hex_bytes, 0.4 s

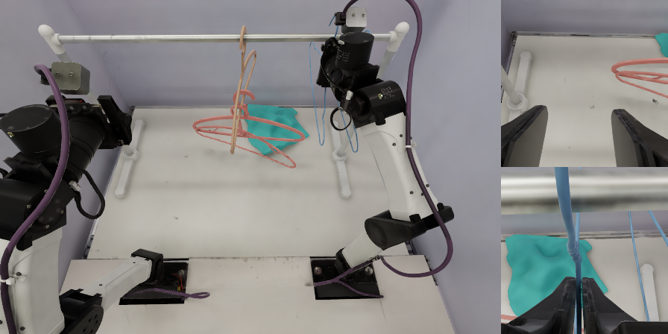R 203 389 543, 3 23 97, 100 -1 -3, 4. L -284 378 350, -2 19 98, 100 0 2, 44. Camera 851, 1 86 52, 100 -2 0

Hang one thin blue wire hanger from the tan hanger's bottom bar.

87D8156AF7DE83F811FFF7FB8018038008008007E6
